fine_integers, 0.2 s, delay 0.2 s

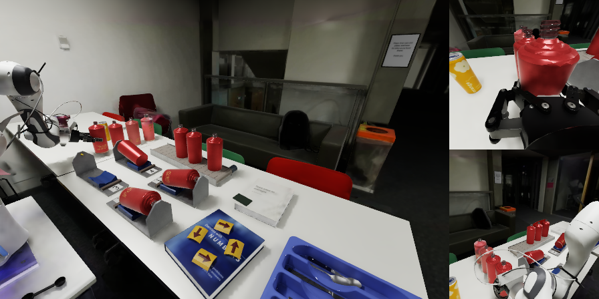R 516 556 110, 94 -14 -32, -14 -99 0, 84. Camera 107 -782 570, 72 56 -41, 62 -79 2
51625,55632,11017,24822,-1804,17755,8353

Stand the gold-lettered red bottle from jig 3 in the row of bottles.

51673,55559,10475,24695,-1875,17826,4354
